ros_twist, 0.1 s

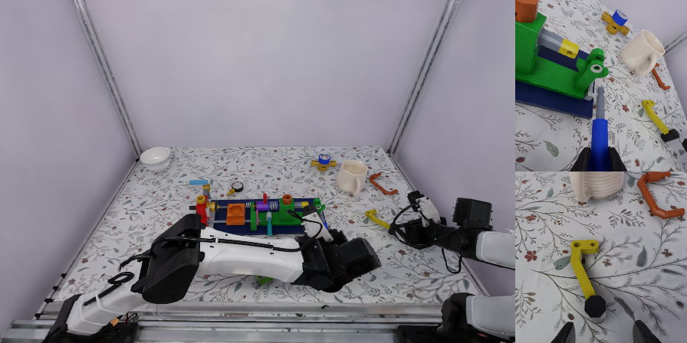R 287 -415 59, 74 24 -62, 30 -95 0, 43. L 227 -164 105, 88 -22 -42, 4 -85 53, 12. Camera -173 6 660, 77 2 -64, 1 -100 -2

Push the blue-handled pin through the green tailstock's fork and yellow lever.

right_twist: {linear: {x: -0.001, y: -0.004, z: -0.002}, angular: {x: 0.00, y: 0.00, z: 0.00}}
right_gripper: {position: 0.044}
left_twist: {linear: {x: -0.001, y: 0.002, z: -0.007}, angular: {x: 0.04, y: 0.00, z: -0.02}}
left_gripper: {position: 0.000}
